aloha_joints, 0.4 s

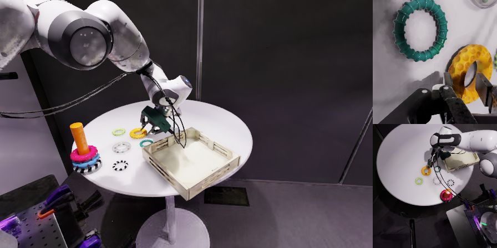R joints -3 54 18 -87 25 121 -35, 604 253 37, -32 53 -79, -38 69 62, 34. Camera 180 -485 528, 61 63 -48, 72 -69 0
[-0.061, 0.934, 0.323, -1.512, 0.433, 2.111, -0.611, 0.39]

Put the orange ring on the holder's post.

[-0.045, 0.972, 0.328, -1.494, 0.439, 2.154, -0.617, 0.38]
